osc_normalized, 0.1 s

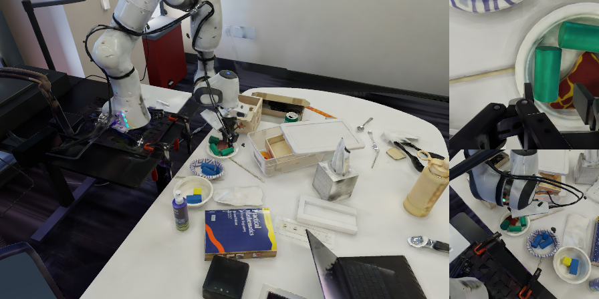R 389 117 73, -1 1 -100, -78 63 1, 41. Camera 733 -928 984, -25 72 -65, 95 33 0

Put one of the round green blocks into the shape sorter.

[0.001, 0.002, -0.049, 0.000, 0.000, 0.000, 0.04]
